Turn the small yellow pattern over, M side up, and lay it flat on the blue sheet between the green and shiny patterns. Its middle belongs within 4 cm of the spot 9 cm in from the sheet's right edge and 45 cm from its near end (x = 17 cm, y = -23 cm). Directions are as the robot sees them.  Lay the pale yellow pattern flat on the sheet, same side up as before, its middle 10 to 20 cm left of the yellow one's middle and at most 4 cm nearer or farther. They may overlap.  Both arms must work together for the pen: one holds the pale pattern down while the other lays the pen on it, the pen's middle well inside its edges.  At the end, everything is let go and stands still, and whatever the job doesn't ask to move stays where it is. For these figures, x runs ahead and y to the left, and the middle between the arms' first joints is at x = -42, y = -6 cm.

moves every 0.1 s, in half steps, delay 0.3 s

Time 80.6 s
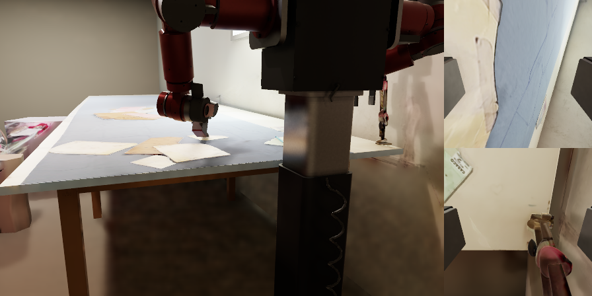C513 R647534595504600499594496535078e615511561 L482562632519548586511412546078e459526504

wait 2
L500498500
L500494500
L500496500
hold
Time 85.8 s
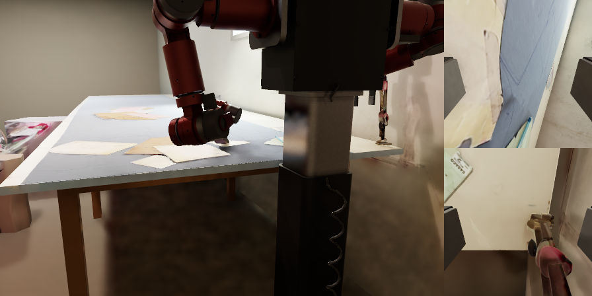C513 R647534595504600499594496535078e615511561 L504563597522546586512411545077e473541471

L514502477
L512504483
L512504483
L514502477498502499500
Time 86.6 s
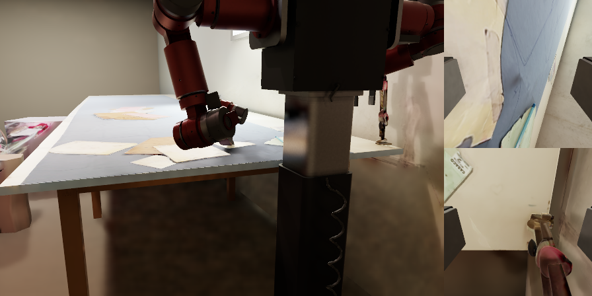C513 R647534595504600499594496535078e615511561 L510563589523547585512412545077e477541463

L510504482
L512502477
L510502482
L510502482500502500500
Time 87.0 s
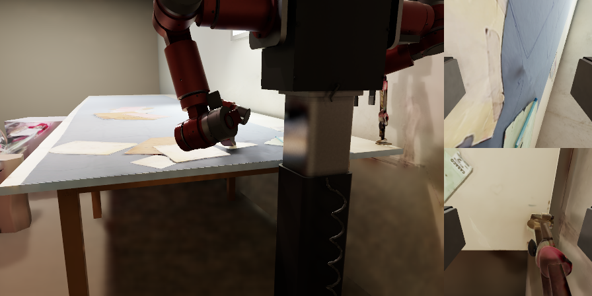C513 R647534595504600499594496535078e615511561 L512563585523547585512412545077e479541460

L512502477
L508504482
L508504482
L510502476
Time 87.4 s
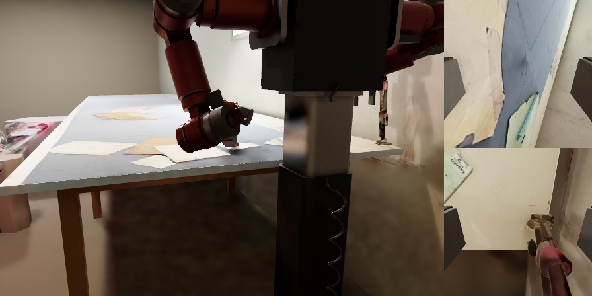C513 R647534595504600499594496535078e615511561 L514563580524547585513412545077e480541456

L508502482
L508502482e496500486
L510502476e496498480
L508504482
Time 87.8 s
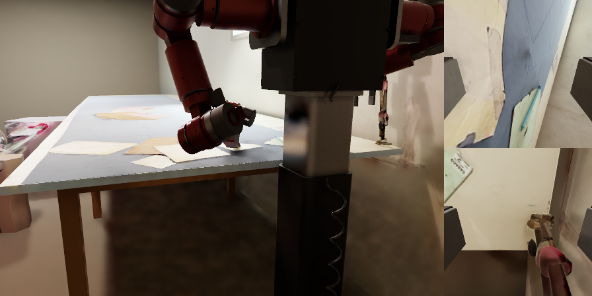C513 R647534595504600499594496535078e615511561 L515563577524547585513412545077e482541451

L508504482500502500500
L510502476
L506502481
L508502482
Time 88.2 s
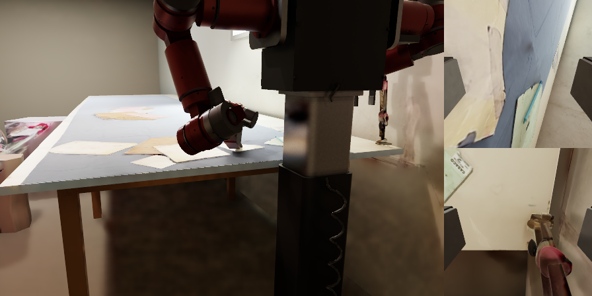C513 R647534595504600499594496535078e615511561 L517563573524547585513411545077e482541448

L510502476
L508502482
L508502482
L510502476498502499500
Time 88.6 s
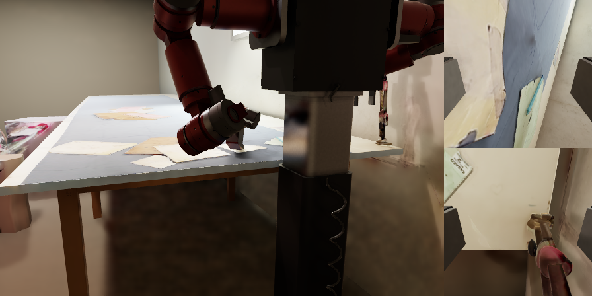C513 R647534595504600499594496535078e615511561 L519563568524546585513411544077e483540444

L508504482
L508502484e513492479
L510502476e518490472
L506502481
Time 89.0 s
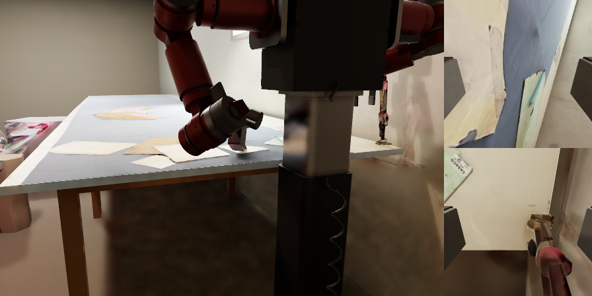C513 R647534595504600499594496535078e615511561 L521563564525547585513412545077e484539440

L508502482
L510502476
L508504482
L508504482
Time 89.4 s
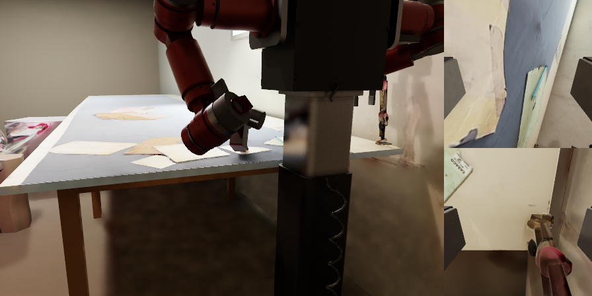C513 R647534595504600499594496535078e615511561 L522563561525547585514412545077e486537436

L510502476500502500500
L508502482
L506502481
L511502474
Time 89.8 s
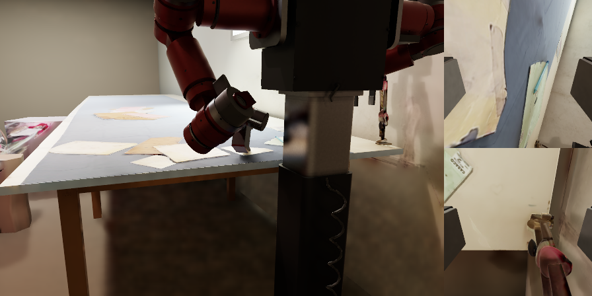C513 R647534595504600499594496535078e615511561 L524563557525547585514412545077e488535432

L508502482
L508502482
L510502476
L508504482
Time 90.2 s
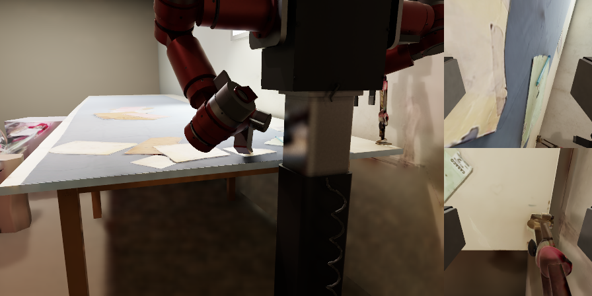C513 R647534595504600499594496535078e615511561 L525563552526547584514412545077e489533427

L508502482
L510502476500502500500
L506502481
L506502481
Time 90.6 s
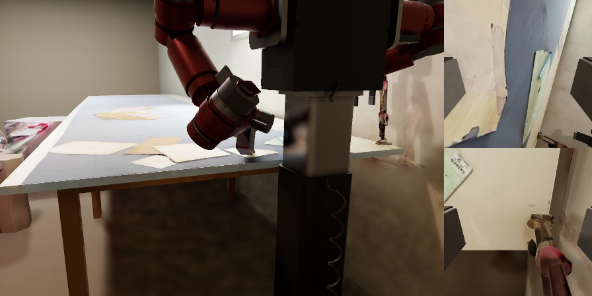C513 R647534595504600499594496535078e615511561 L527563548526547585514412544077e491531423

L510502476
L508504482
L508504482
L510502476
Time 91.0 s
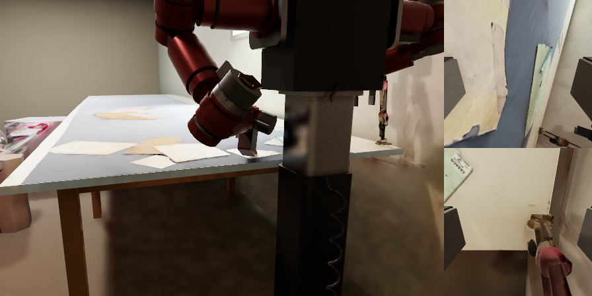C513 R647534595504600499594496535078e615511561 L529563544527546584515411544077e492529419

L508502482
L509504480
L510502476498502499500
L506504481
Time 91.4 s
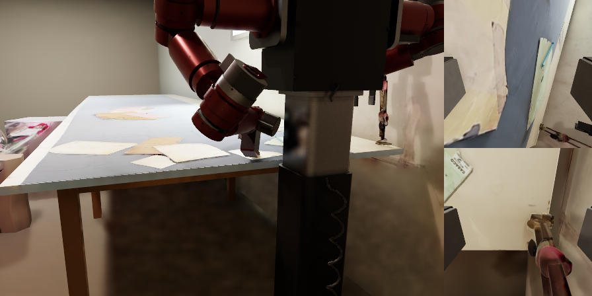C513 R647534595504600499594496535078e615511561 L530563540527546584515411544077e494525415

L506502481
L509502478
L508502482
L506502481
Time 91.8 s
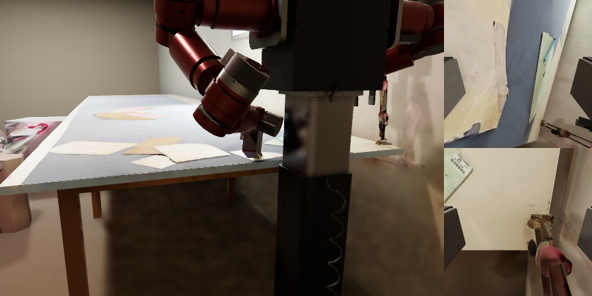C513 R647534595504600499594496535078e615511561 L532563536528547584515412544077e495522411

L506502481
L508504484
L506502487
L504502487
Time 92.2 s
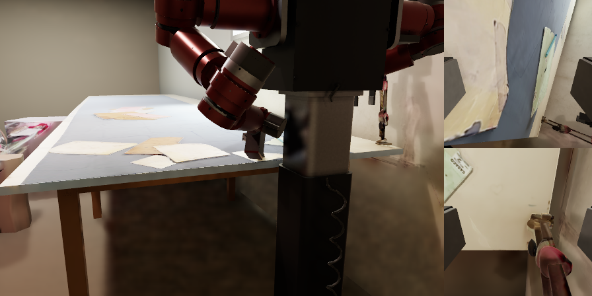C513 R647534595504600499594496535078e615511561 L534563532528547584515412545077e498518408

L504502487
L503502491
L502492494504502499500
L501480496508502496500
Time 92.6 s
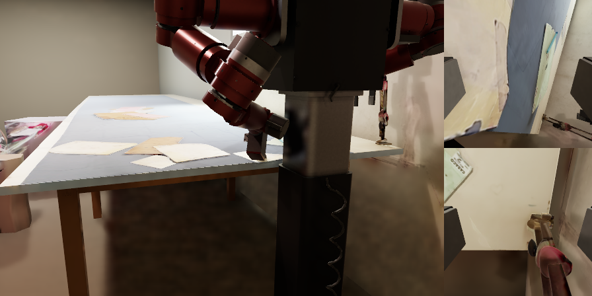C513 R647534595504600499594496535078e615511561 L535563529528547584515412545077e500514406

L499478496508500496500
L499476496509500499500
L497488495
hold
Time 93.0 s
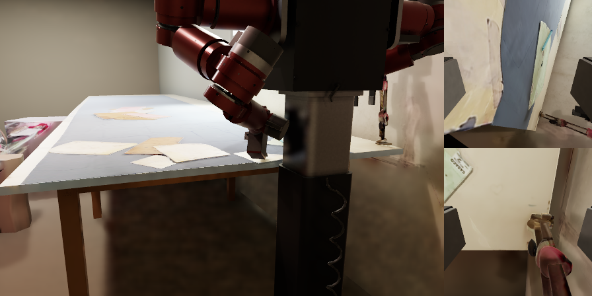C513 R647534595504600499594496535078e615511561 L535559528529542586514409540077e501512404

hold
hold
L501504509498500499500
L499508515496500501500
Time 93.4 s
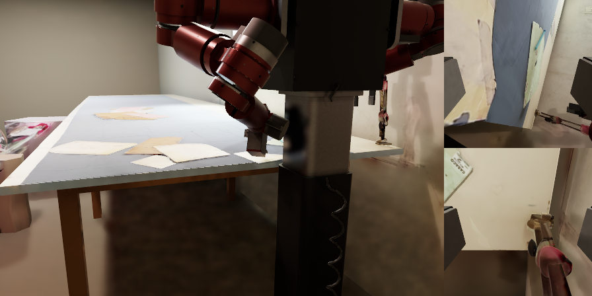C513 R647534595504600499594496535078e615511561 L535557528529541587513409538077e501511403

L501504517
L501504515499500502500
L500506513
L500504513498500499500e482524515
L498504512e479526514
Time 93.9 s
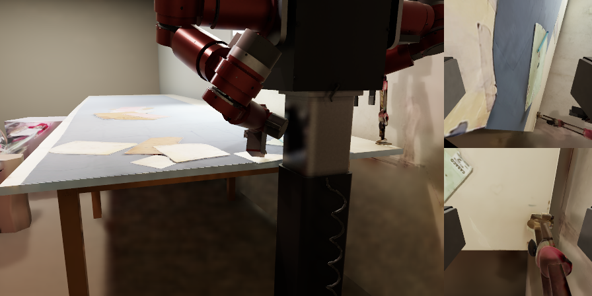C513 R647534595504600499594496535078e615511561 L535559531528543586514410541077e499515406

L501502511499502502500
L499504508
L499502508
L500504506498500499500
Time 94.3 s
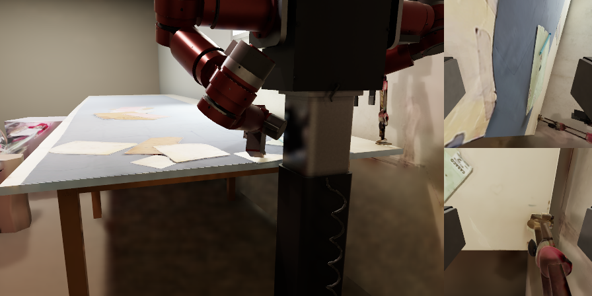C513 R647534595504600499594496535078e615511561 L534561533528545585514411543077e497519408

L500502506
L500500506
L501502504
L501502504497500501500
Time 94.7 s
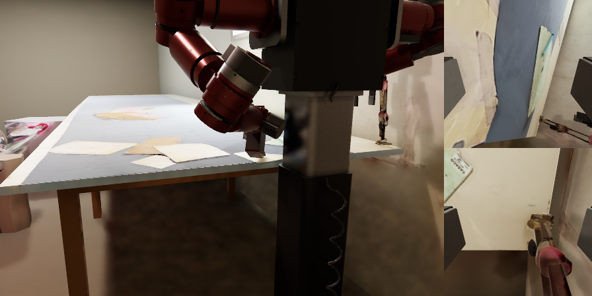C513 R647534595504600499594496535078e615511561 L534561534528546584514411543077e495521410

L501502504
L501500504
L499502504
L501502504
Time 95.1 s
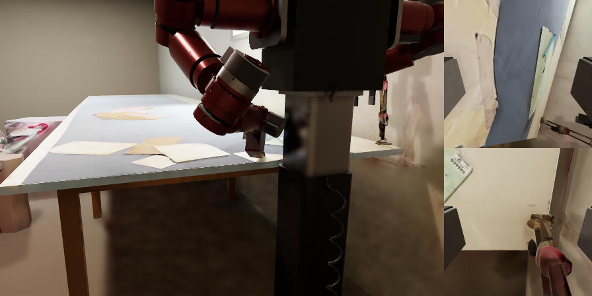C513 R647534595504600499594496535078e615511561 L534562535528547584515412544077e495522411

hold
L499502502
L499504502
L500504500
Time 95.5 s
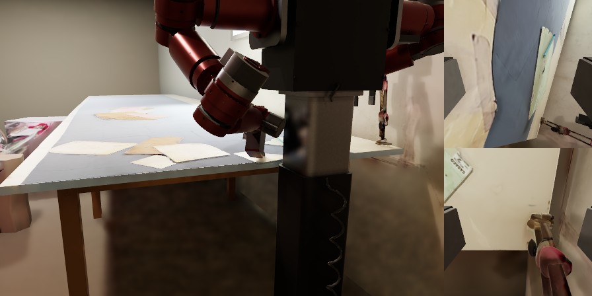C513 R647534595504600499594496535078e615511561 L534562536528547584515412544077e495523412

L500504500
L500504500
hold
hold
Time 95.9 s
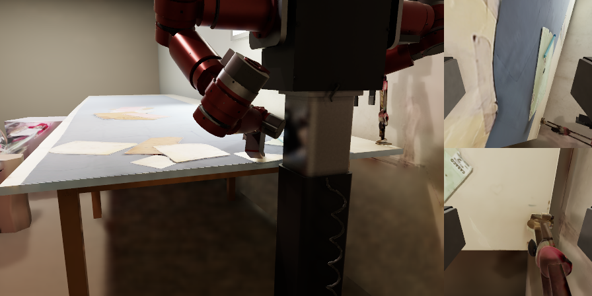C513 R647534595504600499594496535078e615511561 L534563536528546584515411544077e495523412

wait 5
L500502494
L501502490
L502502482
L503502478
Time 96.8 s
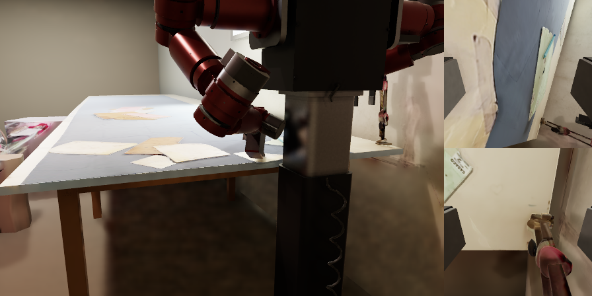C513 R647534595504600499594496535078e615511561 L534563536528546584515411544077e495522412

L501504484
L501504485
L501502484
L501502484
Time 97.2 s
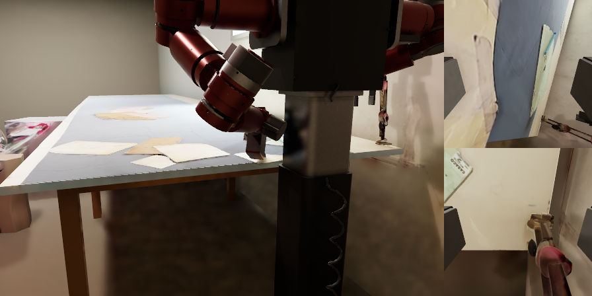C513 R647534595504600499594496535078e615511561 L535563533528546584515411544077e496519409

L501502490
L501502490
L502502488
L501502492
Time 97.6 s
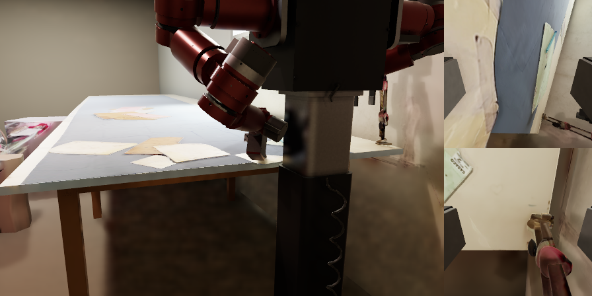C513 R647534595504600499594496535078e615511561 L535563530528546584515411544077e498517407

L499492496503500499500
L499480496507500498500
L499476496507500498500
L497478495506500496500
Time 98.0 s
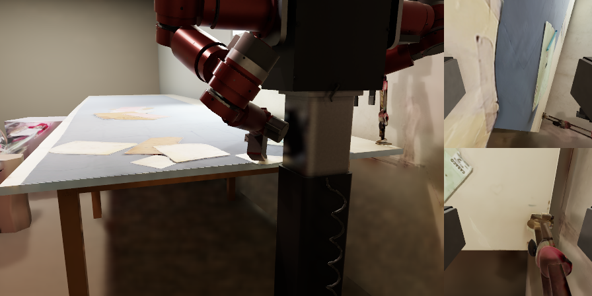C513 R647534595504600499594496535078e615511561 L535562529528546584515411543077e499514405

L499488497
hold
hold
hold
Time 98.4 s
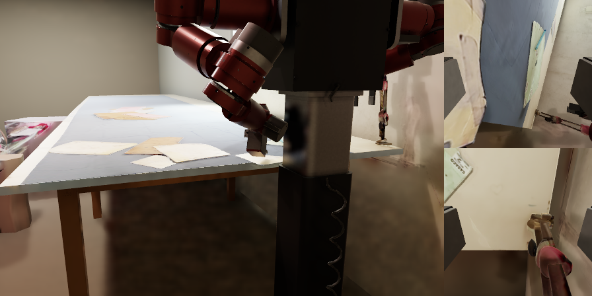C513 R647534595504600499594496535078e615511561 L535558528530541586513409539077e500511403

L500500494e514486496
L497504478e524464485
L493508458e530444474
L488510439499498497500e533424469
L485508425e537412472
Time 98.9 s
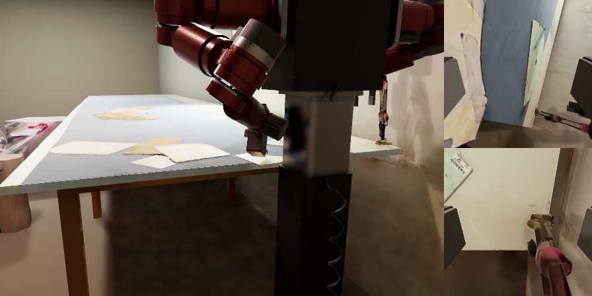C513 R647534595504600499594496535078e615511561 L535558526530540587513408538077e503506401

L480506420e539406477
L482502422e532412485
L485498436497498503500e524428491
L490498459e514456496
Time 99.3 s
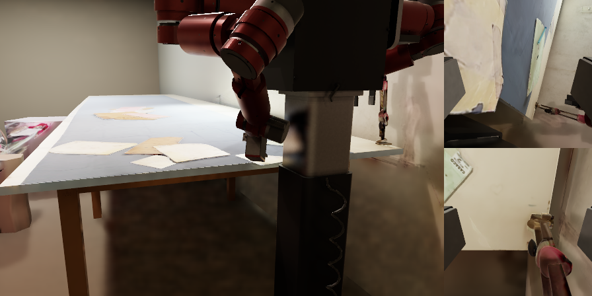C513 R647534595504600499594496535078e615511561 L532558511530539587512408537077e509491396

L497500484e506482500
hold
hold
hold
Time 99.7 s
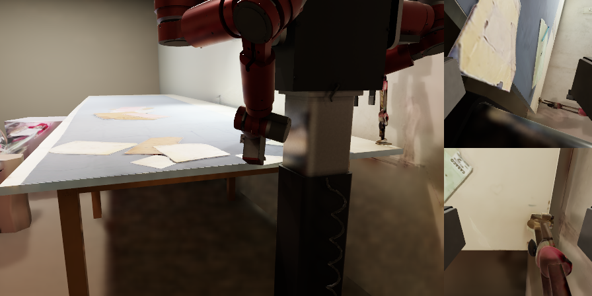C513 R647534595504600499594496535078e615511561 L530557502529541587513409538077e513480394

hold
L499512497509500499500
L498522493516500495500
L494528494519500494500
L496526494519500494500
L496526494518500496500
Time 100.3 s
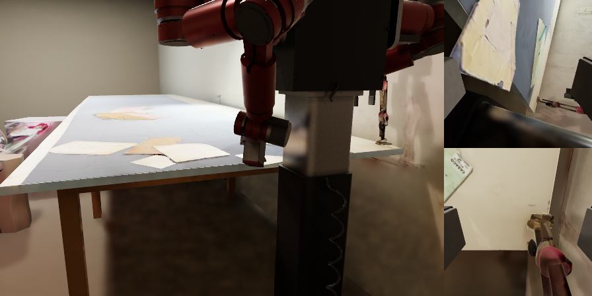C513 R647534595504600499594496535078e615511561 L530559501530534589510406532077e514483396

L496526494518500496500
L497516497509500497500
L501514504509502499500
L503518509514502496500
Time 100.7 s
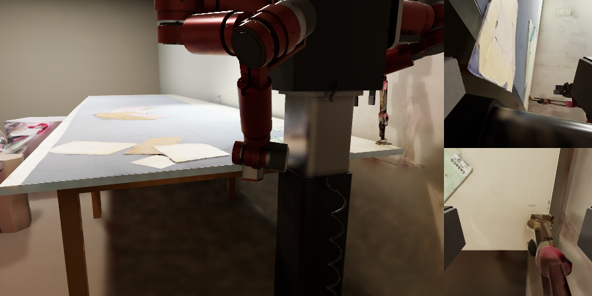C513 R647534595504600499594496535078e615511561 L529565500531519593506402518077e512493399

L503516511509500497500
L504508512
L504504514
L503502516
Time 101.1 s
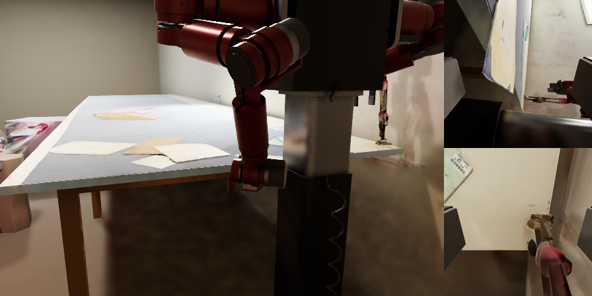C513 R647534595504600499594496535078e615511561 L529567501532512594504401511077e510499401

L506502515
L504500512
L503500511
L501502509
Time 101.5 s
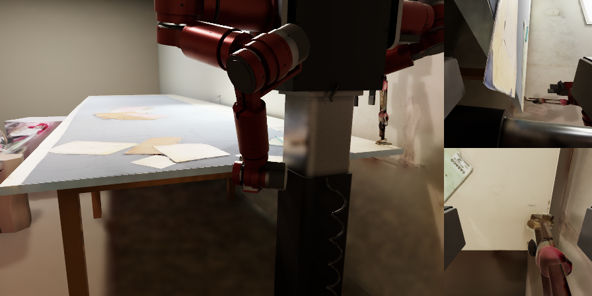C513 R647534595504600499594496535078e615511561 L530568504532511594504401511077e511502403

L504500508
L504500508
L502500507
L502500507
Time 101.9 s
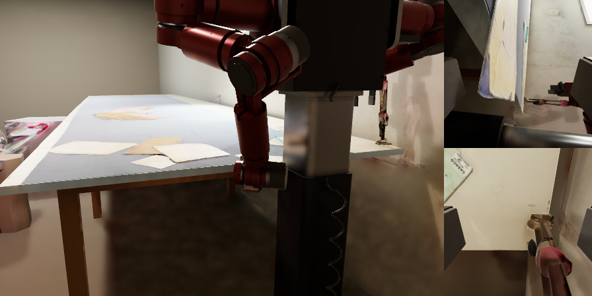C513 R647534595504600499594496535078e615511561 L531569505532511594504401511077e511503404

L502502507e491510501
L502502507e492510499
L504500506
L503500505
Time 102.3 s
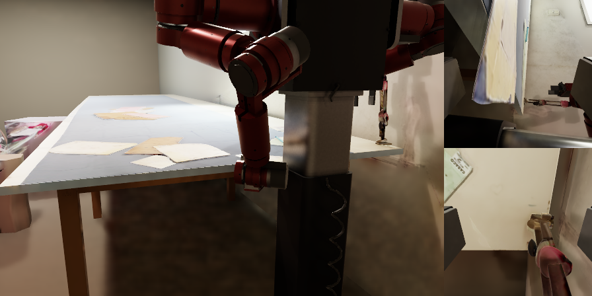C513 R647534595504600499594496535078e615511561 L531569507531512594503401511077e511503405

L501500504
L503500505
L503500505
L501500504
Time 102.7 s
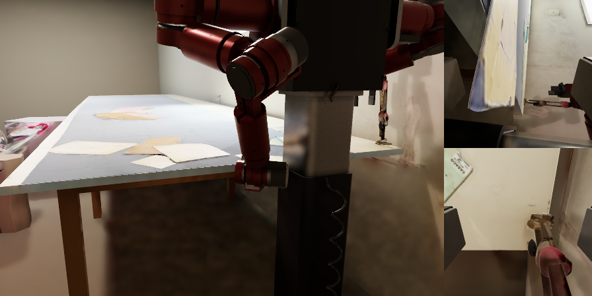C513 R647534595504600499594496535078e615511561 L531569508532511594504401511077e510504405

L503500505
L503500505
L501500504
L501500504
